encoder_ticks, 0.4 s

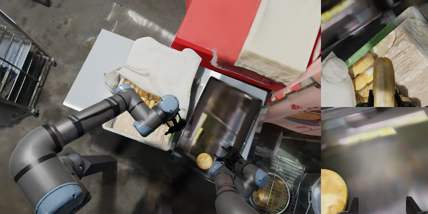R joints -97 -134 -118 -14 126 -83, 529 -336 48, 12 58 -81, 98 -22 -1, 63. L joints -106 -108 -106 -57 90 99, 495 18 248, 0 0 -100, -91 42 0, 26. Camera 321 -58 1346, 18 12 -98, 56 -83 0
949,522,706,1891,3482,1103,63,842,824,843,1402,3074,3169,26

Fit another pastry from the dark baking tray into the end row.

949,522,706,1891,3482,1103,62,984,867,767,1438,3071,3524,26
